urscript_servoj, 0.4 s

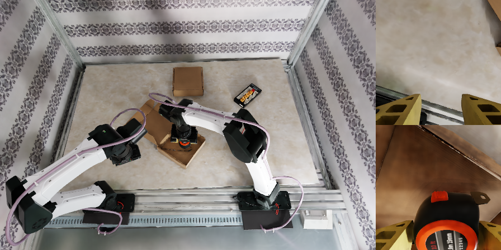R joints 50 120 92 -61 0 56, 248 5 50, 1 1 -100, -10 -100 -1, 53. L joints -41 62 53 -75 -12 -63, 146 213 140, 21 9 -97, 34 -94 -1, 34. Camera -169 -28 936, 49 2 -87, -1 -100 -2
servoj([0.8698, 2.0931, 1.6026, -1.0708, -0.0047, 0.9760]) # right
rq_move(108) # right
servoj([-0.7150, 1.0793, 0.9208, -1.3149, -0.2026, -1.0943]) # left
rq_move(161) # left

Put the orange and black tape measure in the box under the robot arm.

servoj([0.8712, 2.1229, 1.5747, -1.0365, -0.0072, 0.9778]) # right
rq_move(110) # right
rq_move(160) # left
